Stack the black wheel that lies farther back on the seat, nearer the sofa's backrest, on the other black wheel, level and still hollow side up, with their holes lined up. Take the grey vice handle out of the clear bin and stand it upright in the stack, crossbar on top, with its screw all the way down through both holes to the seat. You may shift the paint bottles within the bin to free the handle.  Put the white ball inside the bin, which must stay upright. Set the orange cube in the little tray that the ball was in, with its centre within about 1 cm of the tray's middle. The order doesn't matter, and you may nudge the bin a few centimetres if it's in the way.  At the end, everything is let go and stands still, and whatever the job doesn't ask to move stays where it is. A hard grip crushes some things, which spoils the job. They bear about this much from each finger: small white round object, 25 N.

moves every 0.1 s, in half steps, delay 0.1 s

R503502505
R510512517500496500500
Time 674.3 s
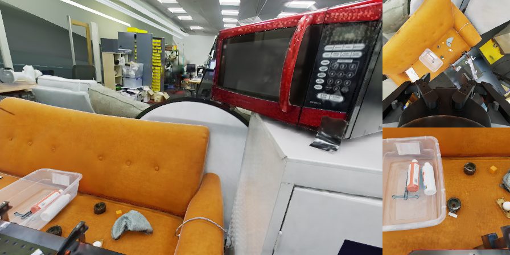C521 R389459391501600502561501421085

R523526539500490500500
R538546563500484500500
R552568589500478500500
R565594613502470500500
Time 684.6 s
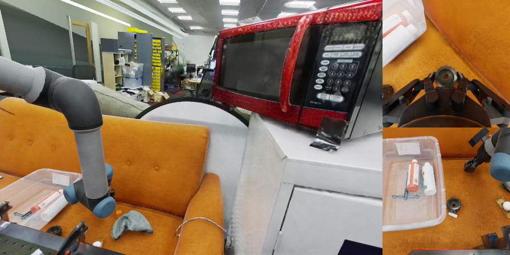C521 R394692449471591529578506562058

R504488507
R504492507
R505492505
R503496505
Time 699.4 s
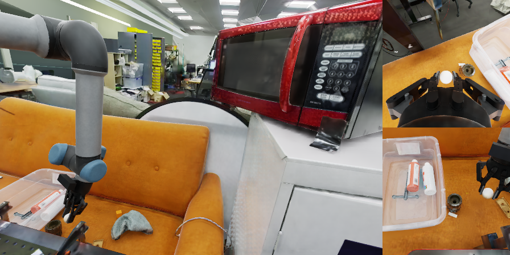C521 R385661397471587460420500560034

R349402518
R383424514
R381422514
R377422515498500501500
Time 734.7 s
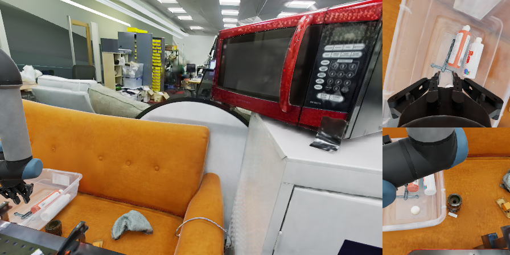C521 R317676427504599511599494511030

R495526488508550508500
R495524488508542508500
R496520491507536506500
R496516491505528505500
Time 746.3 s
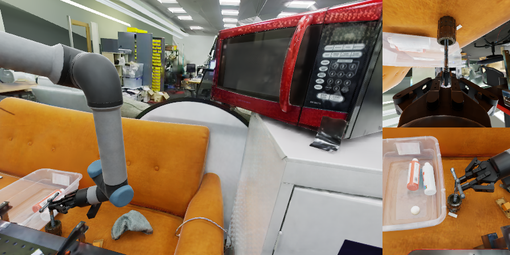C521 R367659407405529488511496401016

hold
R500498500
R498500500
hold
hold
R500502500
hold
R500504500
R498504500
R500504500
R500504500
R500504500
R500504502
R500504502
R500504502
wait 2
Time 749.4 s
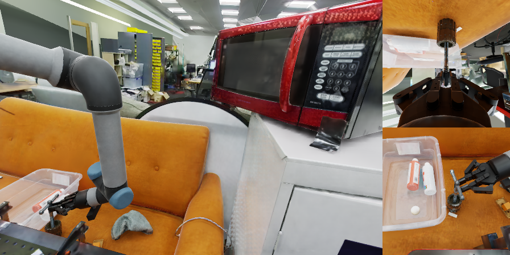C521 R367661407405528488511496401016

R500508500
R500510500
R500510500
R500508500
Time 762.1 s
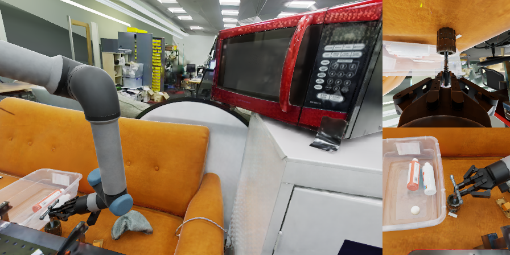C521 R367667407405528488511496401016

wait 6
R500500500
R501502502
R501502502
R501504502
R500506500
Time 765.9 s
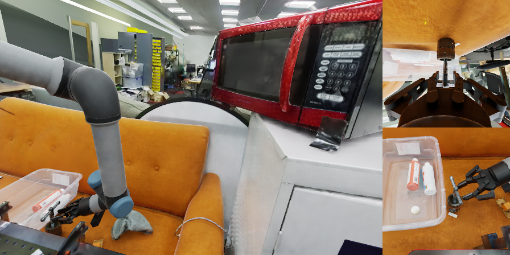C521 R372671407408537488511496401039

R555466510504500468500
R558436508503500470540
R562408509502500474540
R558378508502500482540
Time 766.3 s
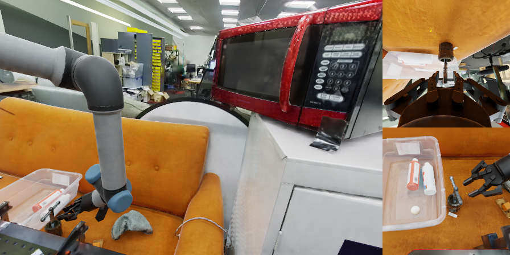C521 R378667408413548489511496401039

R551356509501500488540
R537382507501500494536
R526414504501500496522
R517448504500502498509
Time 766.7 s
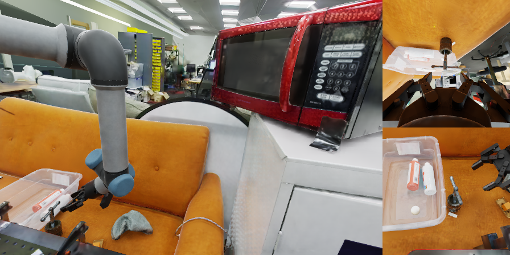C521 R382654408415552489511496401078

R512472503500502498505
R510484502
R508490502
R506492501
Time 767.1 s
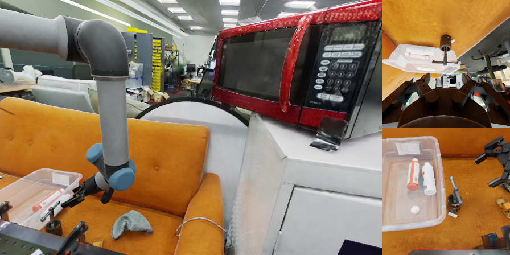C521 R383650408415552489510496401085

R504496501
hold
hold
hold
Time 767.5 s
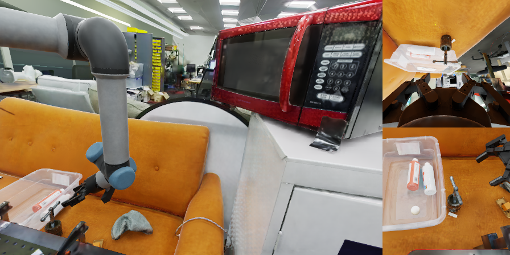C521 R384649409416553490510496401085

hold
hold
hold
hold
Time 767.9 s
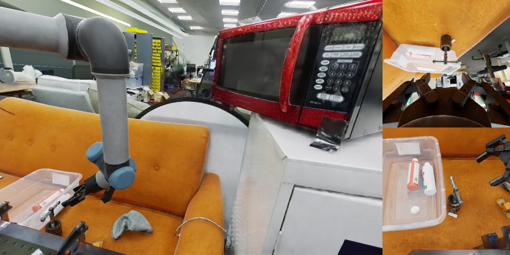C521 R384649409416553490510496401085

hold
hold
hold
hold
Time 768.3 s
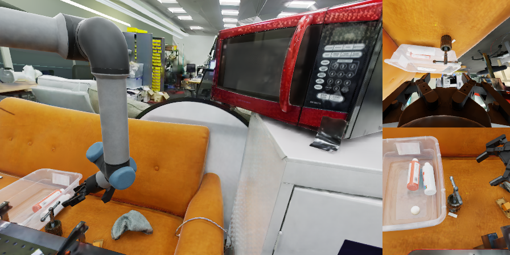C521 R384649409416553490510496401085

hold
hold
hold
hold
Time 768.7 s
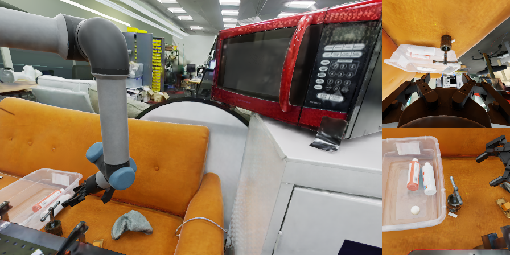C521 R384649409416553490510496401085

done
